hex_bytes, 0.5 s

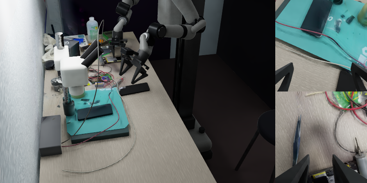R -108 760 1563, -2 96 -26, -100 -1 5, 36. L -46 699 1222, -57 71 -42, -60 0 80, 89. Base. Camera 830, 0 53 85, 100 0 0

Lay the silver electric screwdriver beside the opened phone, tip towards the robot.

615A2673D87474766695880080080080080080002F802803801
